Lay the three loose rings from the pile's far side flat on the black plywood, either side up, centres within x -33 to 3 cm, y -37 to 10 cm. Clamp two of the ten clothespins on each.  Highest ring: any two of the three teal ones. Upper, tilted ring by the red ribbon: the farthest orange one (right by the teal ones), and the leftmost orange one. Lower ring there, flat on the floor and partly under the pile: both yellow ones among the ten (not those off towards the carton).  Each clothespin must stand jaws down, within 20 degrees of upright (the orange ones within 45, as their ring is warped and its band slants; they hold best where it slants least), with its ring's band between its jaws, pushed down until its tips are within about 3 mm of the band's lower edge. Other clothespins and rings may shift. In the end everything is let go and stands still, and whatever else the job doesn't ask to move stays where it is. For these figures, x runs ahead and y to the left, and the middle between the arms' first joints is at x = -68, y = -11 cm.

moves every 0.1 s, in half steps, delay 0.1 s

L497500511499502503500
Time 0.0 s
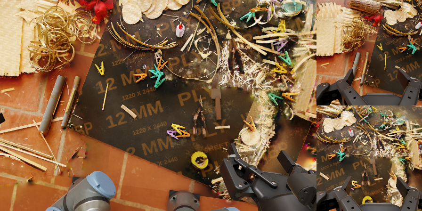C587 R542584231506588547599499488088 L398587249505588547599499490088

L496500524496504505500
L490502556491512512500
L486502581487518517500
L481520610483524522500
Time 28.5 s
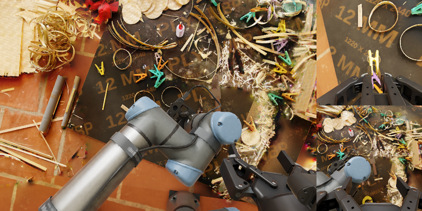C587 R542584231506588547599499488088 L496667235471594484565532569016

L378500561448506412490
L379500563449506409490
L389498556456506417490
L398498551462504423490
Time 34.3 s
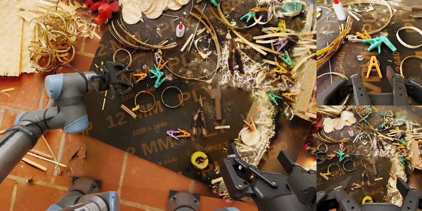C587 R542584231506588547599499488088 L465679284567571521530500405050

L500506500
L500512500
L500524500
L500530500498502501500
L500528500
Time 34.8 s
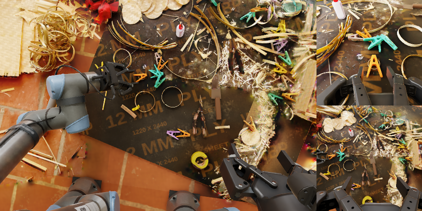C587 R542584231506588547599499488088 L465682284567571521530501404050

L501522502
L501512502
L500508500
L500502500500500500460
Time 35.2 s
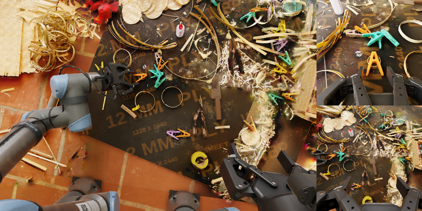C587 R542584231506588547599499488088 L465685284567571520529500404050

L500500500500500500460
L500500500500500500460
L500500500500500500467
L500500500500500500483
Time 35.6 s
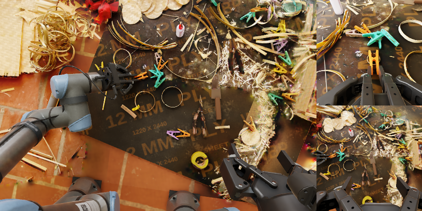C587 R542584231506588547599499488088 L465685284567571520529500404017

L500500500500500500484
L498482501501500502484
L497466502
L490434506510506520490
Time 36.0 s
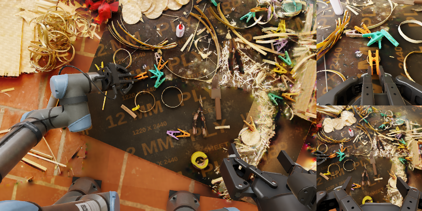C587 R542584231506588547599499488088 L464683284567572521529501404016

L486418511515510536490
L475420517524520563490
L468440520527524575490
L462468523527532589490
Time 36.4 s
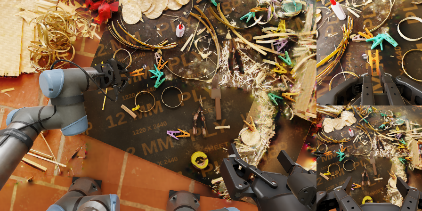C587 R542584231506588547599499488088 L461671286548584524519517403016

L462482523524534593490
L461496524515538597490
L460498522510538597490
L461498524503536597490
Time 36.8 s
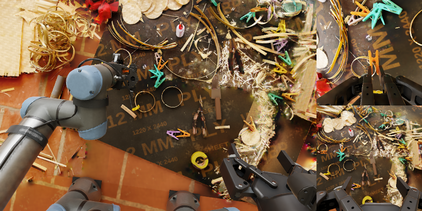C587 R542584231506588547599499488088 L453668290493595531477529407016

L462498523500534596490
L466498521493530589490
L469498519491524581490
L480498513492516556490
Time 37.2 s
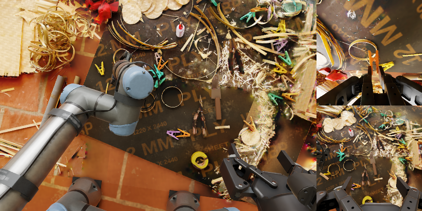C587 R542584231506588547599499488088 L446667294449578535449505414016

L487500510494510536490
L495500503497504514490
L499500503499502506490
hold
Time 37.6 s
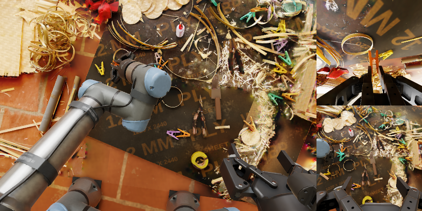C587 R542584231506588547599499488088 L445667295438570536445494417016

hold
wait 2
L500504500500498500490
L500510500500494500490
L500518500498492501490
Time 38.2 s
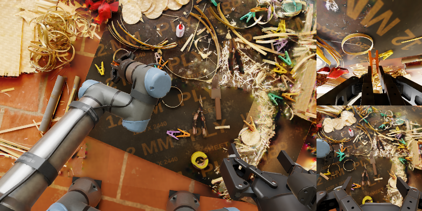C587 R542584231506588547599499488088 L445668295438570535446495416016

L502522499498490501490
L502522499498492501490
L500522500
L500516500
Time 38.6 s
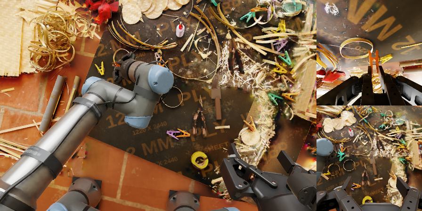C587 R542584231506588547599499488088 L445672295436570531450493414016

L501512502
L500508500501500502514
L500506500501500502509
L498506501500500500509
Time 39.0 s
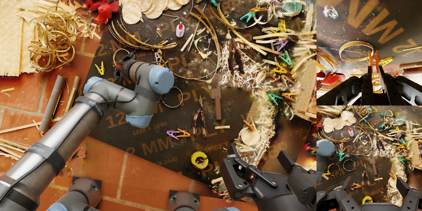C587 R542584231506588547599499488088 L445674295436570532450494414023

L498506501
L500510500500500500505
L500510500500500500506
L499510498500500500506
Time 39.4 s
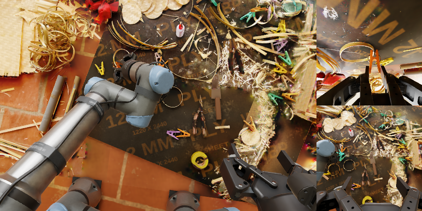C587 R542584231506588547599499488088 L445675295436570532450494414030

L499506498
L499506498500500500519
L498506501500500500519
L498504501500500500518
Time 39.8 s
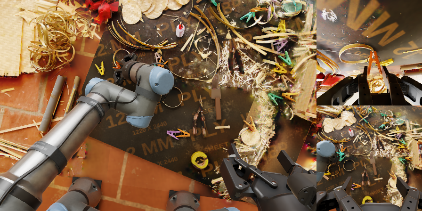C587 R542584231506588547599499488088 L445675295436570532450494414045

L498502501500500500505
hold
hold
L502484499497500499500
L503468498
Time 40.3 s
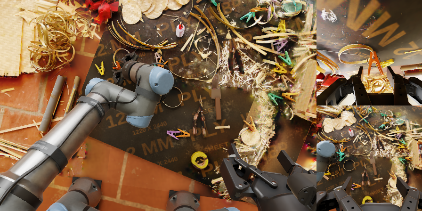C587 R542584231506588547599499488088 L445675295436570532450494414050

L499444498482504490500
L493434500471506483500
L474446504448512469500
L464470506435516460500
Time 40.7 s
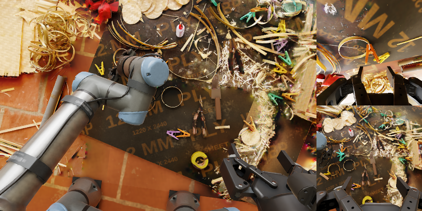C587 R542584231506588547599499488088 L444666295444580521446484417050

L452490510425522450500
L452496510424524446500
L449506513427524439500
L448514511428524436500
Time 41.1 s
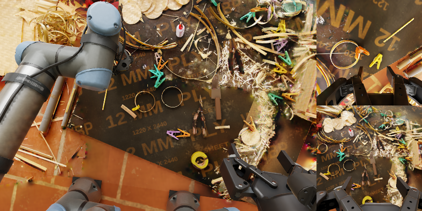C587 R542584231506588547599499488088 L435665296475595483427470439050

L449532513432524431500
L451546511436524429500
L455560511445520433500
L460560508453516439500
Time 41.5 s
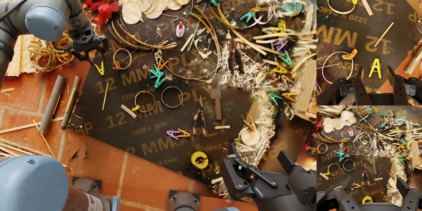C587 R542584231506588547599499488088 L426672298510584446409485461050

L471546506469512458500
L482530504481506472500
L492512502491502489500
L497506502495500496500
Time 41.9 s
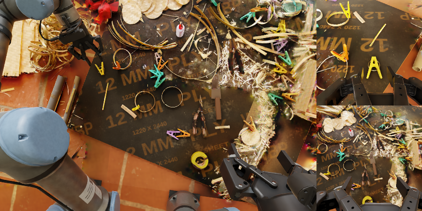C587 R542584231506588547599499488088 L421679299523571433406499467050

hold
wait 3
L502506499
L502514499502502499500
L502524499
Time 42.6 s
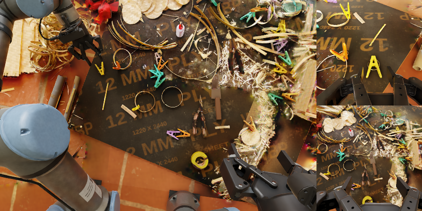C587 R542584231506588547599499488088 L422680299523571433406499467050

L502530499
L500528500
L500522500
L500512500
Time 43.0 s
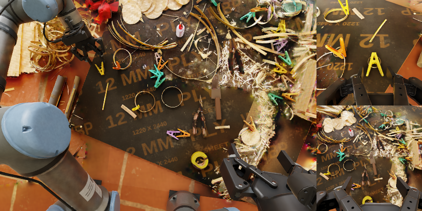C587 R542584231506588547599499488088 L422685299523571433405500468050

L499508498
L499502498500502500460
L500502500500502500460
L500500500500500500460
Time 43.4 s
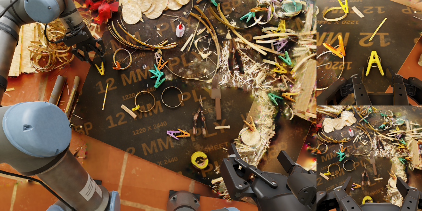C587 R542584231506588547599499488088 L422685299522571433405500468033

L500500500500500500467
L502500499500500500483
L500500500500500500483
L500500500500500500483
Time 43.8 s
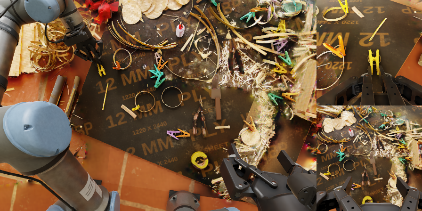C587 R542584231506588547599499488088 L422685299522571433405500468017

L502482499
L505464497502500503490
L526428484513496518490
L544408476526490531490
L575400454542482549490
L593408445553478559490
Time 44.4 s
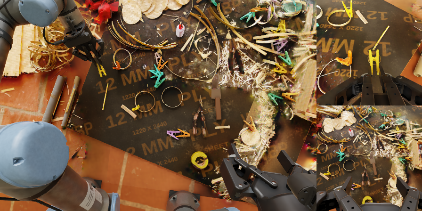C587 R542584231506588547599499488088 L428671295513582444408489462017

L609430433564472566490
L610448435570470565490
L613474431575466562490
L615484432578466558490
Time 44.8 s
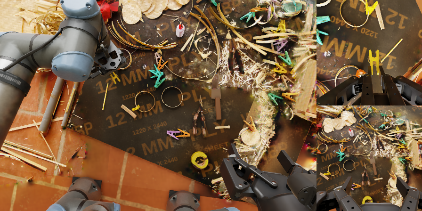C587 R542584231506588547599499488088 L449661283481597483426475438017

L615502432584468552490
L615508432586470548490
L602524437579474541490
L593532445572478533490
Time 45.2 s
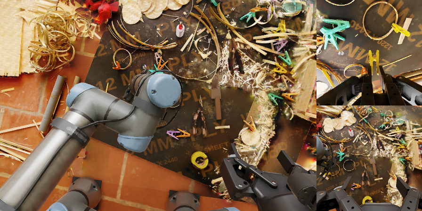C587 R542584231506588547599499488088 L469662270451583526446494416017

L563532461550486521490
L544524473534492514490
L517510490515496505490
L509506495507498503490
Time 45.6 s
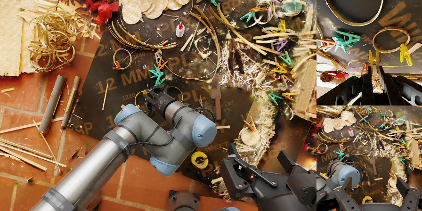C587 R542584231506588547599499488088 L478667265440569541451510413017

hold
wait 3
L503504501500502500490
L503508501499504498490
L504516500
